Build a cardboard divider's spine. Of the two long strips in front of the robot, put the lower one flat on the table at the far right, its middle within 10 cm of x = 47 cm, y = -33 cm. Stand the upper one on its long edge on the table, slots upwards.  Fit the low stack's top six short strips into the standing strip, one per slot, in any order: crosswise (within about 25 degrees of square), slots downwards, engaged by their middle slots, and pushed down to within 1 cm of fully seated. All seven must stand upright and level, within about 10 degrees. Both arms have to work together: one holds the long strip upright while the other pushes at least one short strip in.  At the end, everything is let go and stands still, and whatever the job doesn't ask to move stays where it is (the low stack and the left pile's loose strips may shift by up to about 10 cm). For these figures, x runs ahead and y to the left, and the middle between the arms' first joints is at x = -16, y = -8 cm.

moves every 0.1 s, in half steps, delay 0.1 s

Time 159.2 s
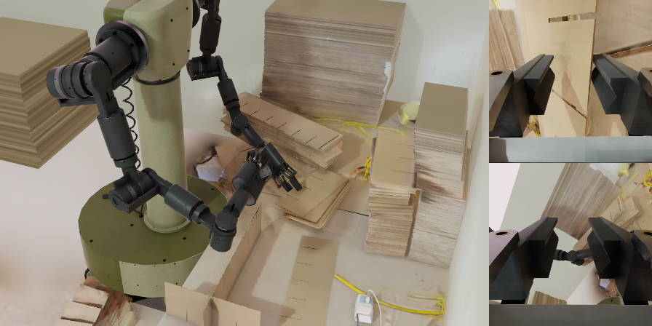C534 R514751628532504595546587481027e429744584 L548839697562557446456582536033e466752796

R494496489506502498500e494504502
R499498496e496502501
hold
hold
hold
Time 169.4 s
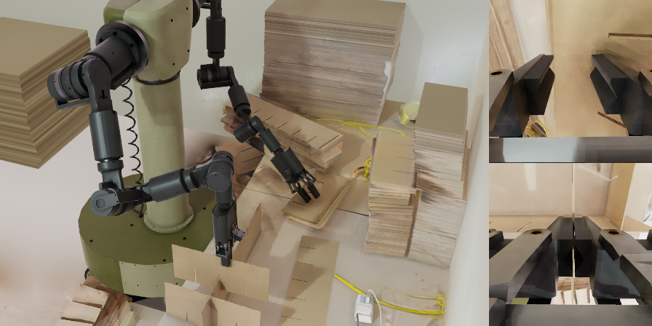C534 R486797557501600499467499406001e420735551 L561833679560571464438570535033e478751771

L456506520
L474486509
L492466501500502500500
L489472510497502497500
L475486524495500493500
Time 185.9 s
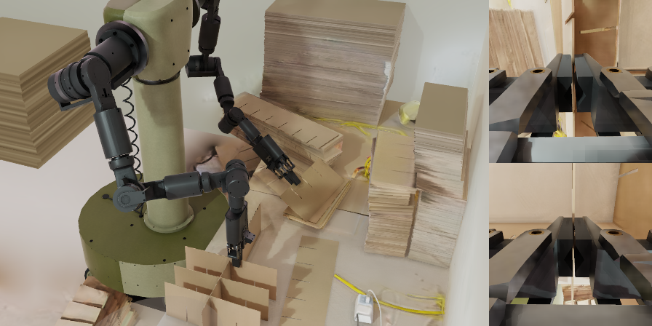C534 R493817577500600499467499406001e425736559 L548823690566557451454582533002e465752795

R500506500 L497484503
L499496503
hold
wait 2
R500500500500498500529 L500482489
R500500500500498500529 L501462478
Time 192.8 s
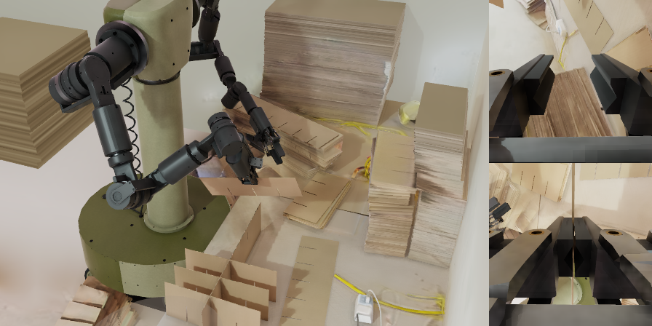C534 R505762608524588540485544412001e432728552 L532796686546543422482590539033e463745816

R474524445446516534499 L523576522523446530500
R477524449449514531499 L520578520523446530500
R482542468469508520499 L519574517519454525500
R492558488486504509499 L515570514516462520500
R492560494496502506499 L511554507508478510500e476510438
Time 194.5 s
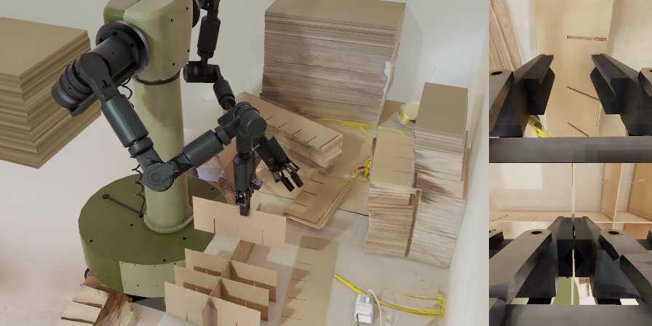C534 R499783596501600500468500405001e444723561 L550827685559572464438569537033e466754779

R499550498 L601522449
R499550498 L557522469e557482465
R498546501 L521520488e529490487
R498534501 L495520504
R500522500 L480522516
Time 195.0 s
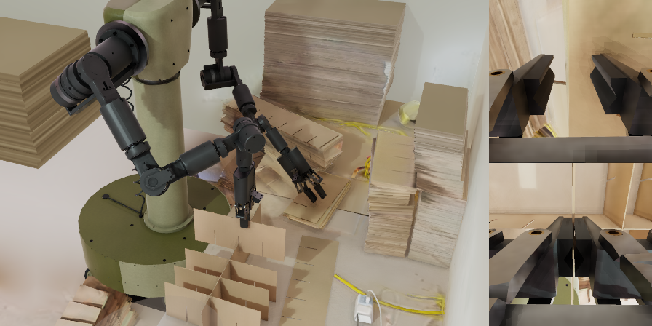C534 R499795596501600500468500405001e440727561 L567832677560572464438570536033e482750768

R500510500 L472520516503502501500
L469516513
L451510517
L433506526
L454490519
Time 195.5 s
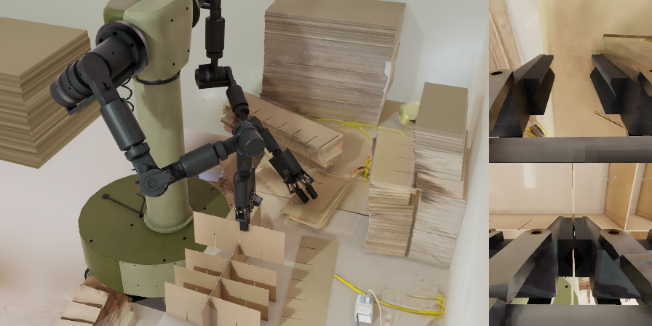C534 R499797596501600500467500405001e440728561 L558834680560571463439570537033e476752772

L484470503498500501500
L487474511497500497500e490502531
L477482525495500491500e472504542
L442482552492500484500
L414478573488500479500
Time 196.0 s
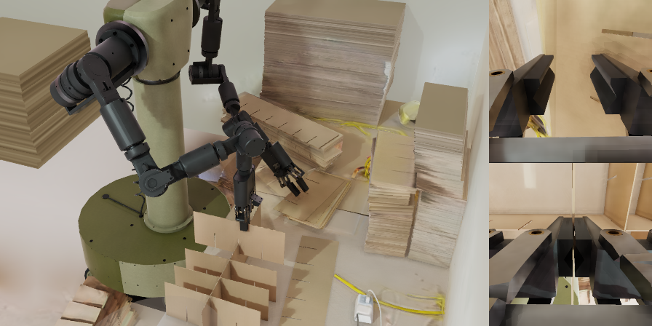C534 R499797596501600500467500405001e440728561 L551829686563568461442574534033e468753781

L413502571492502484500
L427522558495504487500
L462538530497502492500
L486550509
L498534501501502497500e524504491
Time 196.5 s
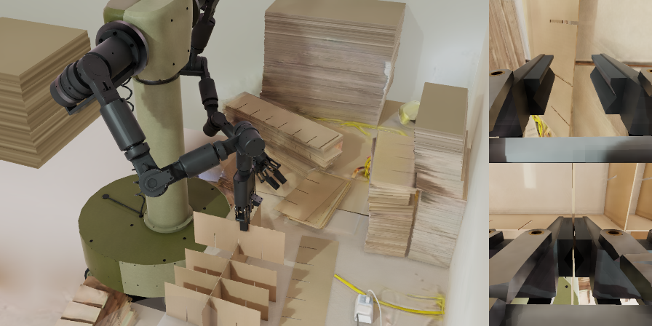C534 R499797596501600500467500405001e440728561 L533834700569558457450581529033e451752796

L501514496e520502497
L501504497
hold
hold
hold
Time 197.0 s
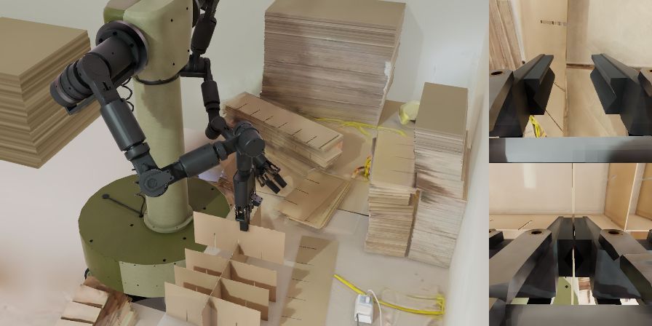C534 R498797596501600500467500405001e439728562 L534837699570557457451582529033e454753794

R501502504 L510504499
R502506506 L522508496500504500500
R501520504 L535508485500508500500
R501530502 L547508477502510499500
R500530500 L544506474500508500500
R500524500 L537504474500506500500
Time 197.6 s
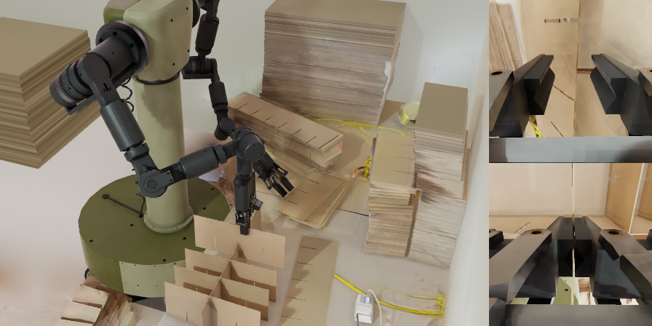C534 R499801596501600500467500406001e439729562 L541839695567557453453582532033e461753792

R500516500 L526502482
R500510500 L517502488
R500504500 L507502495
hold
hold
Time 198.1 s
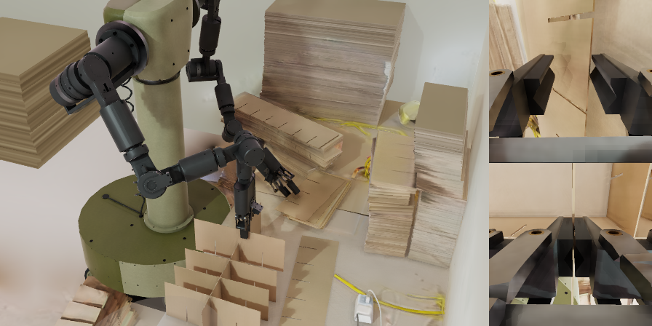C534 R499804596501600500467500406001e438730563 L546840692566557452453582533033e466753790

hold
R500512500 L499480503500500500466
R500524500 L499460503500500500466
R501542502 L497452499499498503477
R501554504 L498452494499500503494
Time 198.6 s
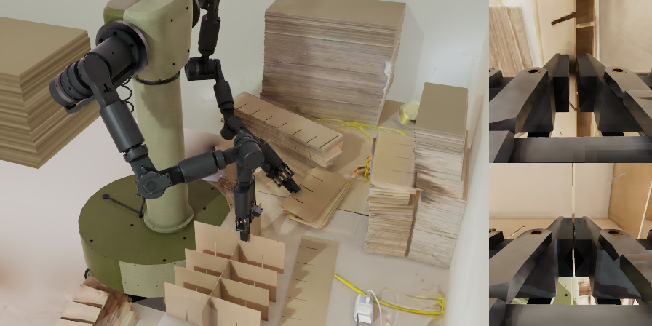C534 R499808596501600500467500406001e437731563 L547833691567557452454582533006e465753791

R499546503 L509450490498500501495
R498534501 L519448487
R500522500 L510458492
R500514500 L498470501
R500506500 L495488504
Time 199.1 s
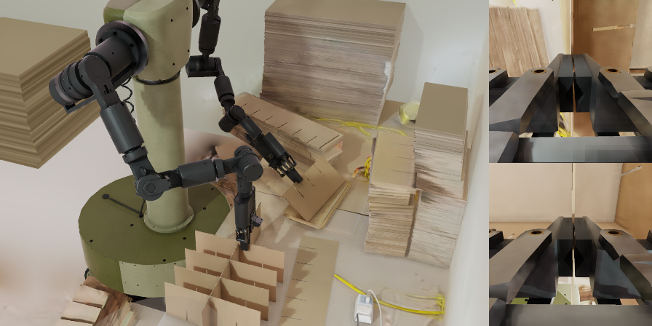C534 R499817596501600500467500406001e435733566 L549821689567557451454582533001e465752794

L496498501
L498500501
hold
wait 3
R500500500500500500529 L500480489
R500500500500500500529 L500460477
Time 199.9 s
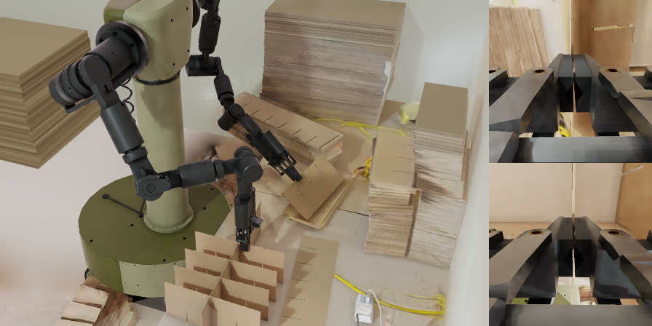C534 R499818596501600499467500406003e435733566 L548819690566557452454582533001e466752796

R504492499499500498525 L495430462497506497499
R508482497499502498507 L490408453495514493499
R504456499 L496408453492534484499
R502432499502500499500 L505414454487550475499e557472565
R506422511516494490500 L509424461486558473499e559466564
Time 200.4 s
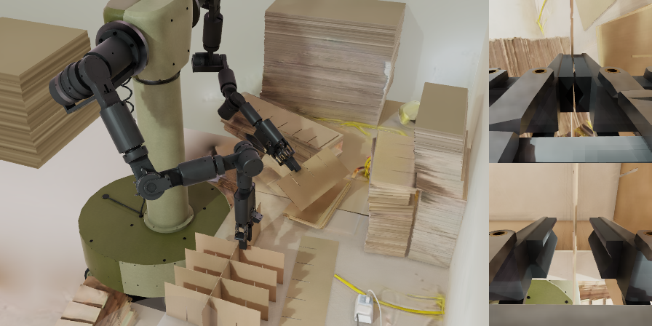C534 R499812597501600500467500405029e435733564 L546800678560549437467587536001e473750799

R507420521527490482500 L506430457486562473499
R509426526539488473500 L505428460486562471499
R516428533550486467500 L498424458485562469499
R516428533551484465500 L466426476481560471499
R516428533553486464500 L438426492475558473499
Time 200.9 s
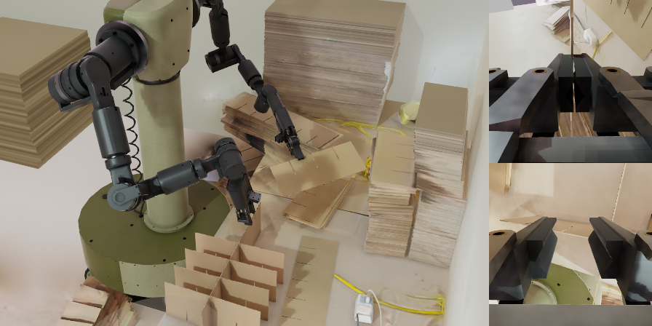C534 R503791604521592533483537409029e423733551 L546779668525525406513595529001e485744806

R516430533554486466500 L417430504474556475499
R518430532554486468500 L407430508474556473499
R518426534554486468500 L407434508476554475499
R515426537556486467500 L406438506477552476499
R518422538556486465500e505534556 L432452493486534484499
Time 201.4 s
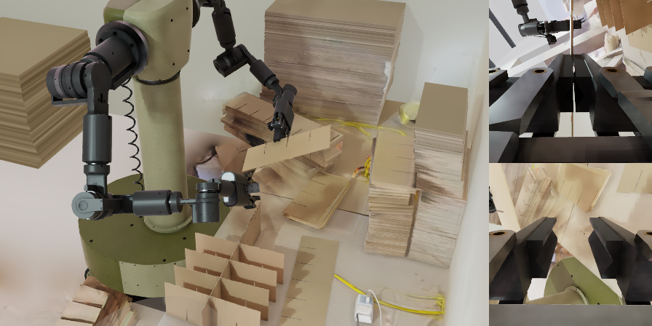C534 R508772612537555575515576437029e408737549 L523762669477503403543590493001e492743801

R522418537556486465500 L457466481493518492499
R522422537553486469500 L476484485497506497499
R519426540548486472500 L488498491
R515446537530492483500 L497502497
R512466534514496493500
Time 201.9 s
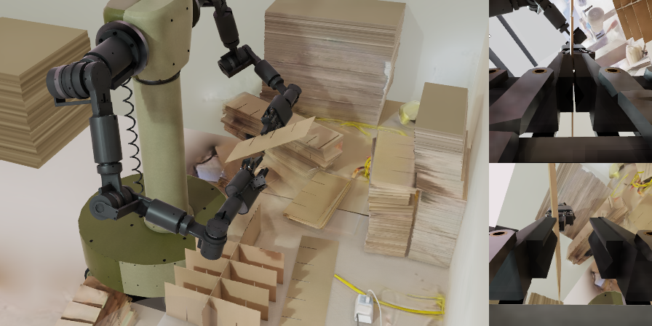C534 R512754623535505594545587478029e416742562 L514756666466499406547586482001e497742797

R506486523
R502496512
R501500504
hold
hold
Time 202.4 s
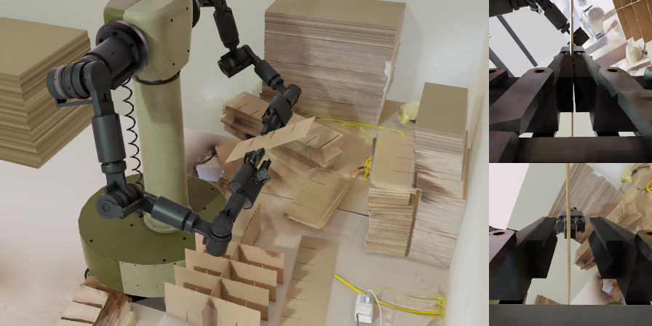C534 R514751626534500594547587483029e419743566 L514756666466499406547586482001e497742797

hold
R512494511496498501500
R524490519494496502500
R527492539
R525494557499496498500
R515496543
R509498524
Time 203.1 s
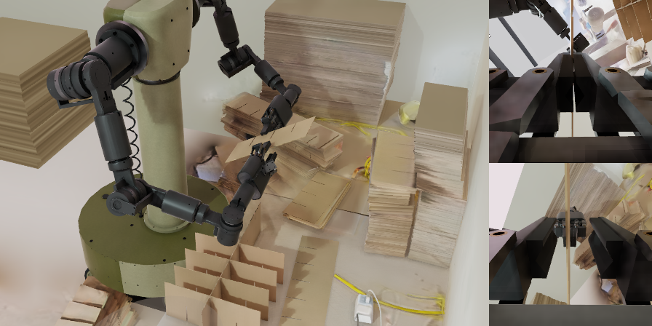C534 R519749635531502595547586482029e424742569 L514756666466499406547586482001e497742797

R503500509
hold
hold
hold
R500500500500500500471
R500500500500500500471
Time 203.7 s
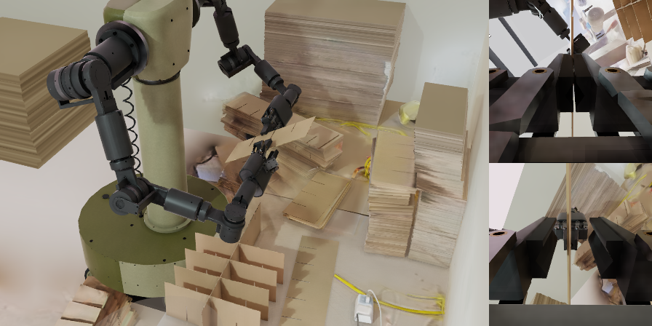C534 R520749637531502595547586482024e425742570 L514756666466499406547586482001e497742797

R500500500500500500481
hold
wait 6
L501500504500500500534
L505500507500500500534
R499498496 L512500528500500500529
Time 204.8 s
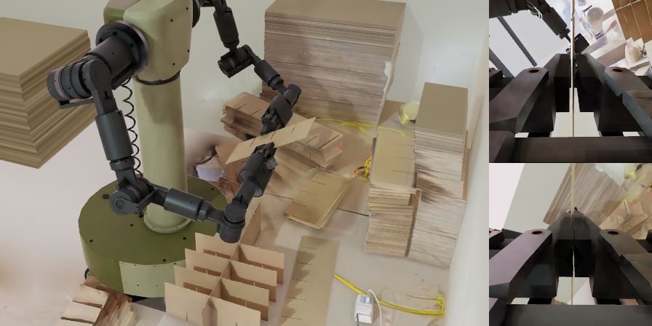C534 R520749637531502595547586482001e425742570 L514756666466499406547587482015e496742798

R499498492 L519502546501498502509
R493506481494504506499 L526522548507484508500
R487514471485506512499 L529540545514470516500
R482526468467510520499 L525564536519458523500
R479530471451516530499 L524578525522450526500
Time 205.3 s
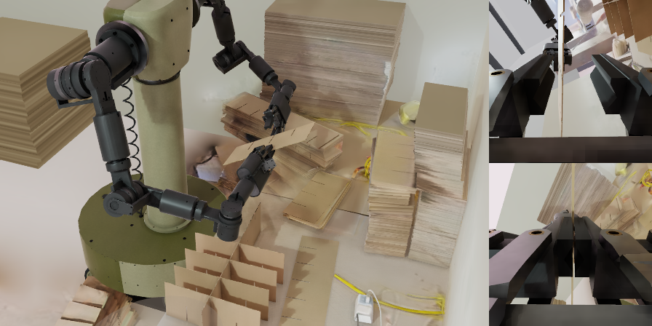C534 R518750633533513593541588474001e422741565 L521761676481503402541591495033e488741808

R479528471444518533499 L520582520525446529500
R485526469441516532499 L517580519523446530500
R487524469441516532499 L521580522523446530500
R483526470444516533499 L521582524523446530500
R483526470444516533499 L525576523523446528500
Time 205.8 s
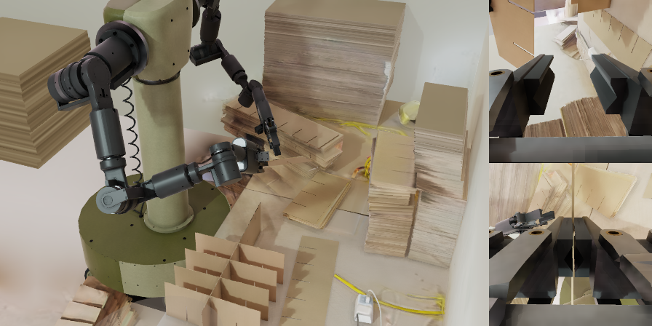C534 R513758626533566568504571429001e424731551 L528783682526526407508596528033e466744817

R485526469442516533499 L529574522523446528500
R485522469442514533499 L527574522525446527500
R486520471443516535499 L524574521525446527500
R485522476446516532499 L523578522523446530500e472542408
R484524478449514531499 L522580520521446531500e454544383
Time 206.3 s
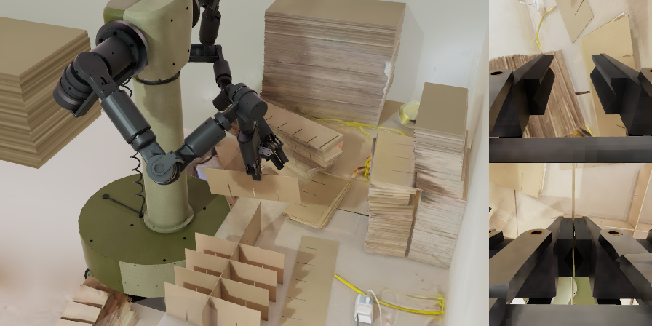C534 R508765618512597520474523406001e450716559 L534804688555555437465584542033e465747810

R487542488469508520499 L517576517518454527500
R493558498486502509499 L516568515516462520500
R494558496495502504499 L512554509508478510500
R499548496 L506538498501492504500
R499530496e490520508 L504522501
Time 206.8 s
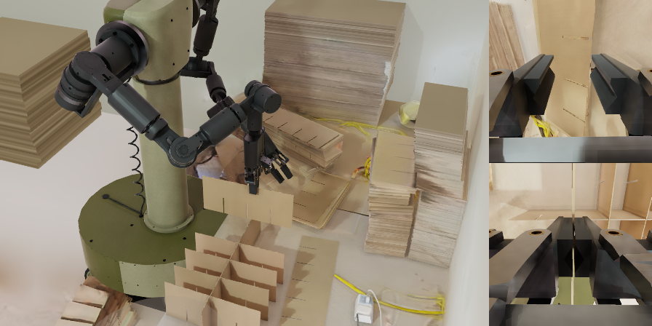C534 R506777615500600500467500406001e457713571 L537822692560572464438570536033e458754788

R499514498e494512508 L502510499e487500492
R500504500 Le485500495
hold
hold
hold
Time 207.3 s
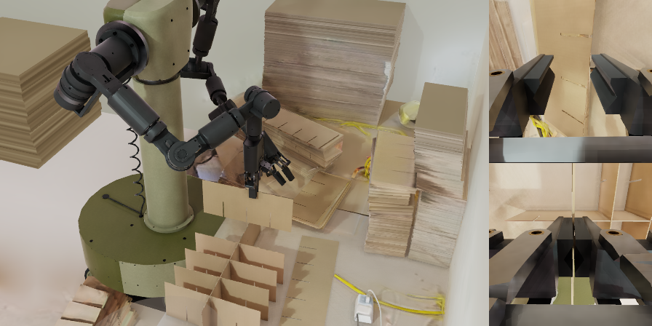C534 R505780615500600500467500406001e456716571 L539823692560571464438570535033e459754786

R500506500 L523504488
R500512500 L548510472500502500500
R500522500 L585514453
R500528500 L612518439500502500500
R500540500 L610520440
R500550500 L598522446
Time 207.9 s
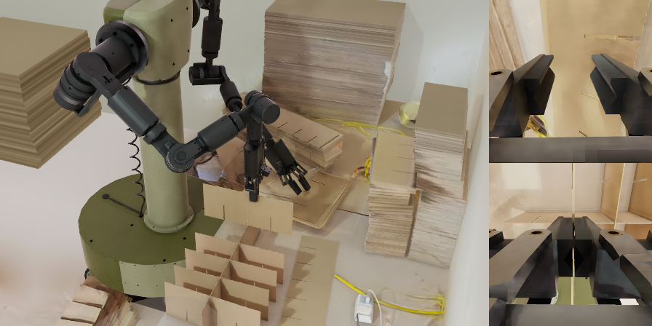C534 R506785615500600500467500406001e454717572 L557828682559572464438569537033e471753776

R500550500 L557522469499502498500e557482463
R501544502 L521520488e528490488
R499530503 L494522506
R499520503 L480522516503500501500
R501510502 L472518516
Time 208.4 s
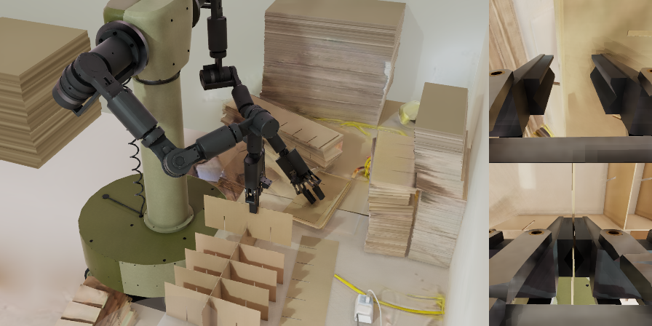C534 R506796615500600500467500406001e452721572 L565834677559572463439570537033e480750769

L469514513
L452510519
L435504527
L455488518e479506537
L487470505e502500525
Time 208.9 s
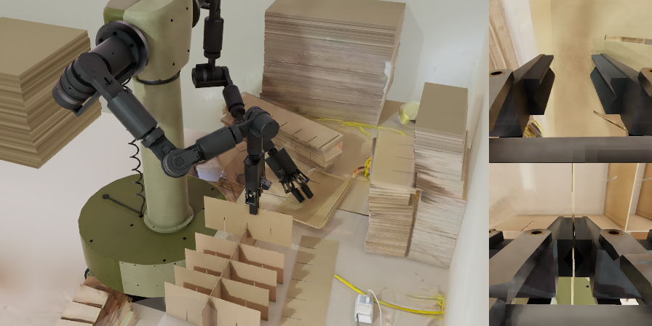C534 R506796615500600500467500406001e452721572 L555835681559572463439570537033e473753774

L488472513497500497500
L477482525493500492500
L440484553491500486500
L415474573488500479500
L415500571491502482500
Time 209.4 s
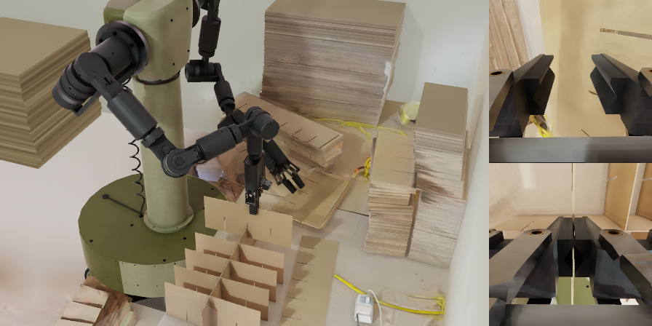C534 R506796615500600500467500406001e452721572 L546828689565564460444577532033e464753785

L427522558495504487500
L462536530497502492500
L486548509
L498532501
L501514497
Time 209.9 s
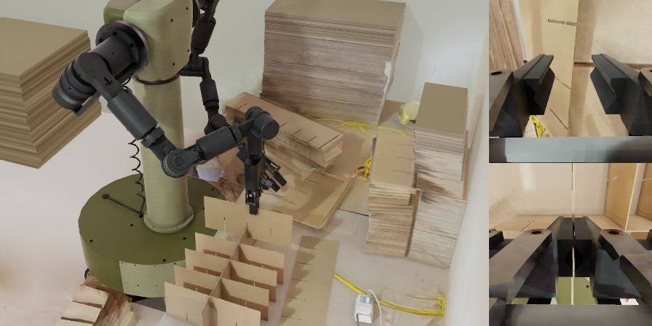C534 R506796615500600500467500406001e452721572 L533836700569558457450582529033e452752795

L501506497
hold
hold
hold
R498504501 L508502499499502498500
R498508501 L516506498500506500500
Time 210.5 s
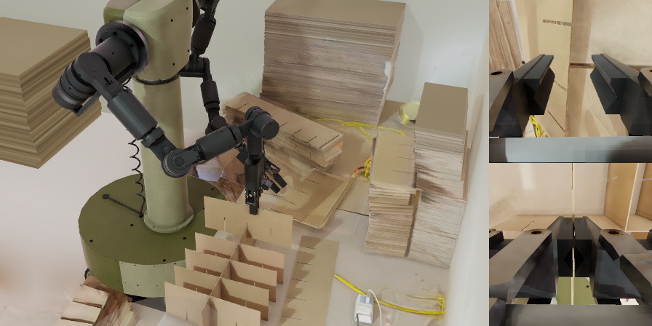C534 R506796615500600500467500406001e451722573 L534837699570557457451582529033e454752794

R500520500 L531508487502512499500
R500532500 L539510478500516500500
R497532499 L536506477499512498500
R497526499 L531504480
R500518500 L520504484
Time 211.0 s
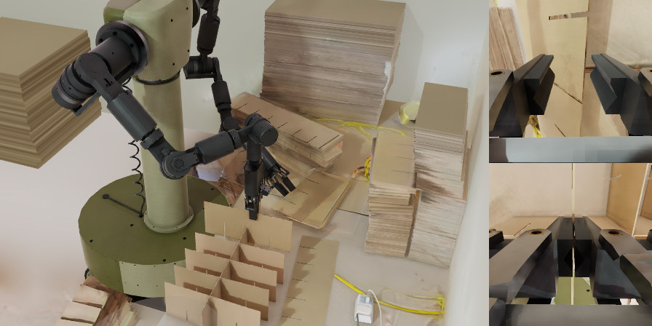C534 R506802615500600500467500406001e450723573 L542839695566557451454582534033e463752794

R500510500 L512502492
R500504500 L505500496
hold
hold
hold
R500512500 L501480504501500502466
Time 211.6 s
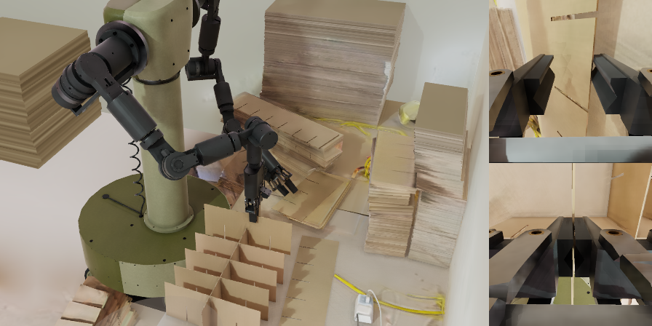C534 R506804615500600500467500406001e449724574 L544840694566557450455582534033e465753792

R500524500 L502460506501500502466
R498542501501498502499 L500452500499498503477
R500554500 L500452494498498501495
R499546498 L509450488498500501496
R498536501 L519448487
